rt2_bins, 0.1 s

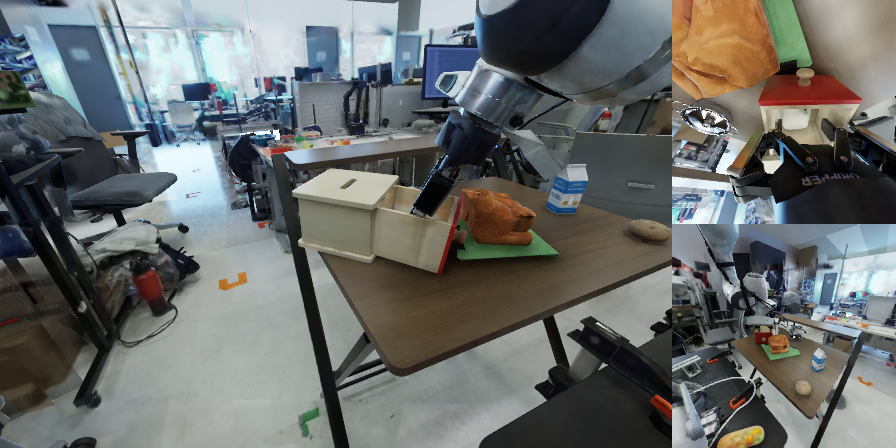R 595 186 72, 30 29 -91, -71 71 0, 71. Camera 244 441 268, 85 -27 -45, -32 -95 -4

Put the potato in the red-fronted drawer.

0 128 128 132 128 128 128 57
